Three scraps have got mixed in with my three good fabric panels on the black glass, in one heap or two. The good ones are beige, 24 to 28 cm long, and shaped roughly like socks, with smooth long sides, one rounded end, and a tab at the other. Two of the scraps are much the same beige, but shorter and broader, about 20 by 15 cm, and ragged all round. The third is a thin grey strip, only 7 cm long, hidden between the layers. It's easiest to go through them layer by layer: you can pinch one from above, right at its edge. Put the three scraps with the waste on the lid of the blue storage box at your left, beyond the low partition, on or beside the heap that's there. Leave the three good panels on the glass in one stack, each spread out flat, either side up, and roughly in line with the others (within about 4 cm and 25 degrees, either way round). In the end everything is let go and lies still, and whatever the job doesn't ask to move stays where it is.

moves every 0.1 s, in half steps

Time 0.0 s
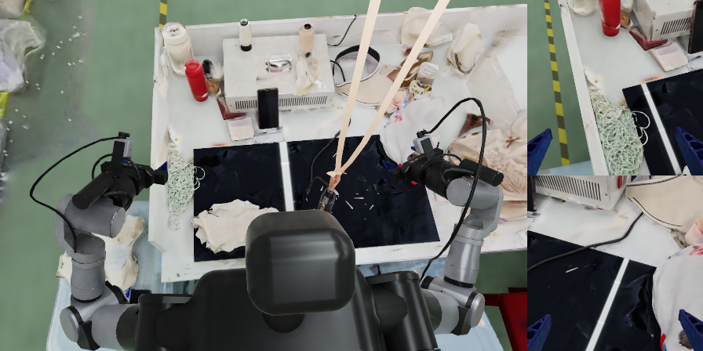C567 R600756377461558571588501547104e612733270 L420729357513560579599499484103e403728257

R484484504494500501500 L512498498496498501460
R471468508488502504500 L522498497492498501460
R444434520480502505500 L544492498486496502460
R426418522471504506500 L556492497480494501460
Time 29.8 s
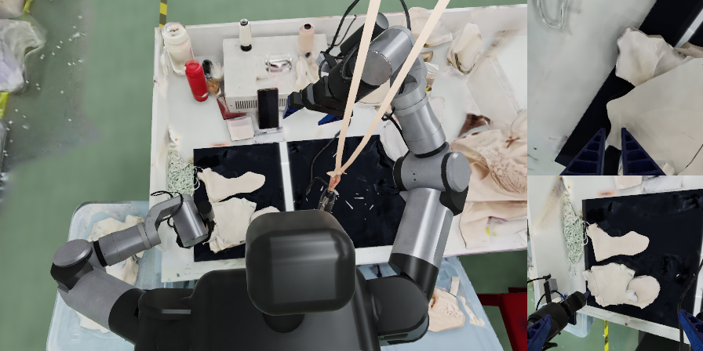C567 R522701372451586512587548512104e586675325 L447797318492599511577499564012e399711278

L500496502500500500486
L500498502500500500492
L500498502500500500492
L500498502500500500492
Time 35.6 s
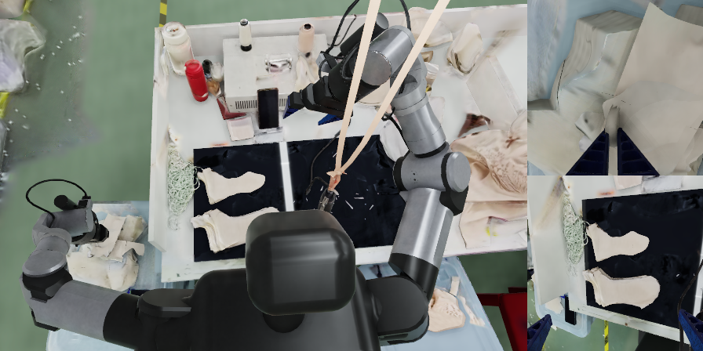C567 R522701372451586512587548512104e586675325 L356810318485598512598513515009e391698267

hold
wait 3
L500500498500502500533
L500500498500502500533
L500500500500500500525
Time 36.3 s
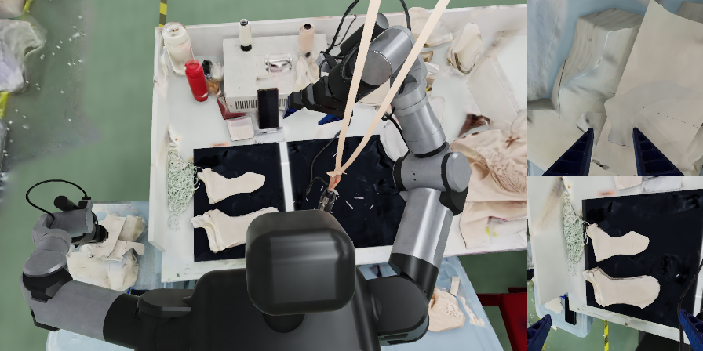C567 R522701372451586512587548512104e586675325 L356810317485598512598514514034e391698267

L502500502500500500506
hold
hold
hold
L504476503
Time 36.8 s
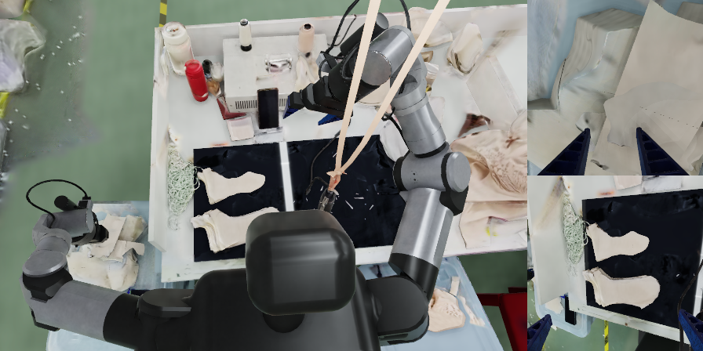C567 R522701372451586512587548512104e586675325 L357810317485598512598514514040e390697267

L509454505
L515412510502500498500
L528386510
L531370518503500496500
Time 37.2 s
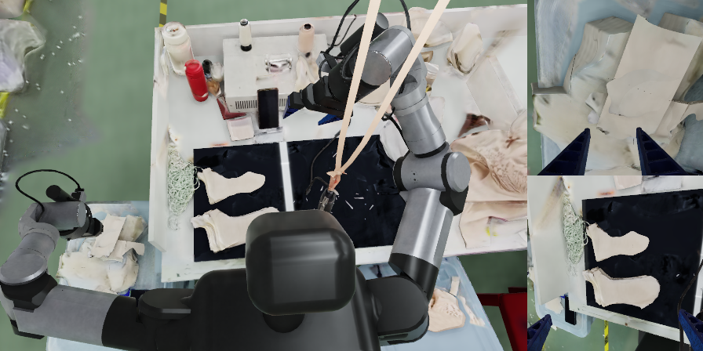C567 R522701372451586512587548512104e586675325 L360791319486598512598512515040e388684263

L539372517
L551376517503500496500
L567382519503500494500
L593404520503500492500
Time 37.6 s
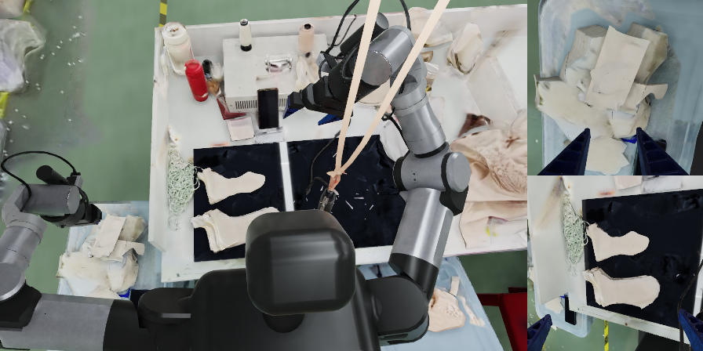C567 R522701372451586512587548512104e586675325 L371767321489599513598508516040e388669257

L608422522505500491500
L626450519505502491500
L632464519505502491500
L638482518505502491500
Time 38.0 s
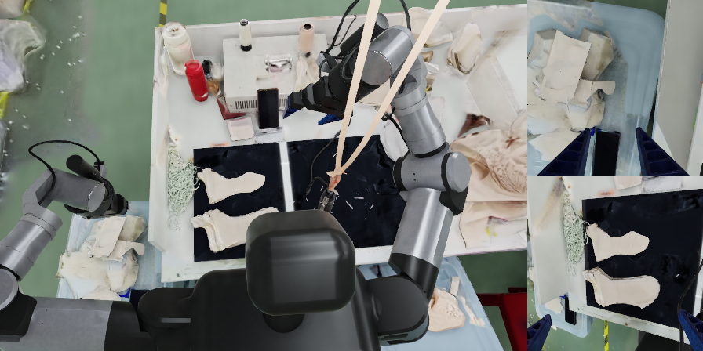C567 R522701372451586512587548512104e586675325 L396757325495599516598502518040e389666257

L636490518505502491500
L637496516503504492500
L638498518503502492500
L637506516505502491482e502568558
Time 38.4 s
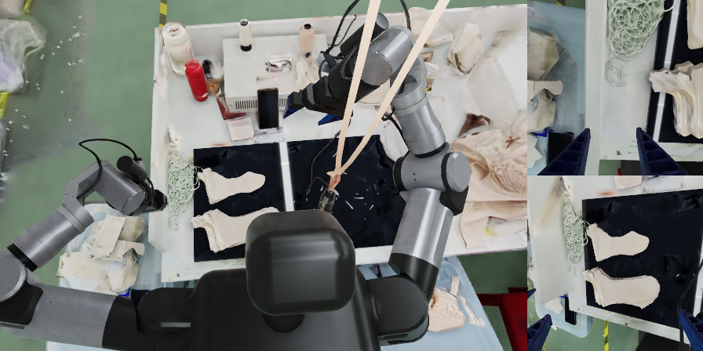C567 R522701372451586512587548512104e586675325 L423757329501598519598496518037e390672265

L635512514505502493482e509580567
L635524510503500492490
L635528512503502494500
L631536511501502496500
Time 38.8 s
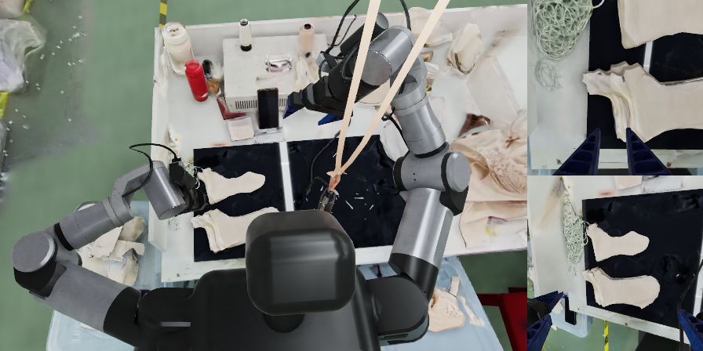C567 R522701372451586512587548512104e586675325 L451762332505598521598491519023e395688281

L630538509501502496500
L626540509501502496500
L625540512501500496500e582574570
L625542512501500496500e591570560
